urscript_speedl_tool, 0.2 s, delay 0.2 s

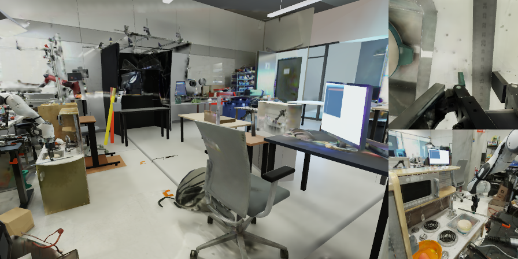R -1329 675 1728, -3 100 0, 67 2 -74, 38. Camera 691, 0 22 98, 100 0 0

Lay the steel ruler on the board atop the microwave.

speedl(in_tool([0.001, -0.001, 0.002, 0.00, 0.00, 0.00]), a=5)
rq_move(143)
